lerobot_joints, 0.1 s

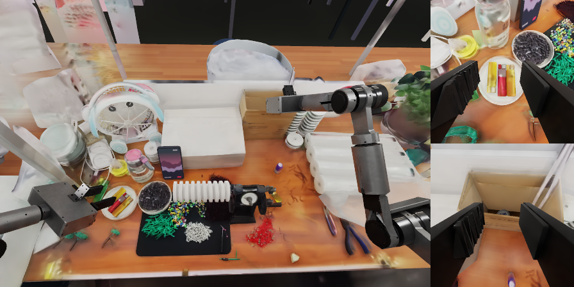R joints 158 -90 -71 -60 -2 79 4, 691 -191 232, 68 13 -72, 14 -99 -5, 43. L joints 78 90 -98 -114 -28 82 14, 431 361 104, 51 -41 -76, -63 -78 0, 51. Camera 186 50 749, 56 -5 -83, -3 -100 3
{"right_j1.pos": 157.7, "right_j2.pos": -90.4, "right_j3.pos": -70.8, "right_j4.pos": -60.1, "right_j5.pos": -1.5, "right_j6.pos": 79.3, "right_j7.pos": 3.8, "right_grip.pos": 59, "left_j1.pos": 78.4, "left_j2.pos": 90.4, "left_j3.pos": -97.7, "left_j4.pos": -114.3, "left_j5.pos": -28.2, "left_j6.pos": 81.7, "left_j7.pos": 14.4, "left_grip.pos": 70}

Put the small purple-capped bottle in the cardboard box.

{"right_j1.pos": 157.6, "right_j2.pos": -90.4, "right_j3.pos": -70.8, "right_j4.pos": -60.1, "right_j5.pos": -1.5, "right_j6.pos": 79.3, "right_j7.pos": 3.8, "right_grip.pos": 59, "left_j1.pos": 78.6, "left_j2.pos": 90.5, "left_j3.pos": -97.7, "left_j4.pos": -114.1, "left_j5.pos": -28.2, "left_j6.pos": 81.6, "left_j7.pos": 14.6, "left_grip.pos": 70}
